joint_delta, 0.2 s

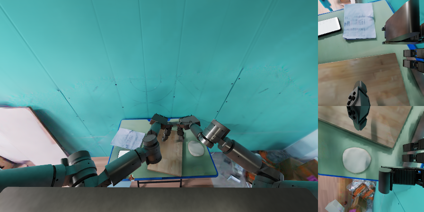R joints -74 92 -144 98 142 69 42, 496 -184 69, -26 -1 -97, -87 43 23, 120, tips -62 -30 152, -102 -168 146, -75 -185 143, -5 -90 64. L joints -120 -120 -49 40 -121 38 -57, 502 -13 72, -33 5 -94, 92 22 -31, 124, tips -63 50 146, -94 191 126, -70 213 122, -11 105 33. Torso joints 23. Base. Camera 55 -2 704, 75 0 -66, 0 -100 0

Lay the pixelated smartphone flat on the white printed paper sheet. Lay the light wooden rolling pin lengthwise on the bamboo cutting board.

R500500500500500500500502t500500500m500500500r500500500 L500500500500500500500501t500500500i500500500m500499500r500500499 B500500500
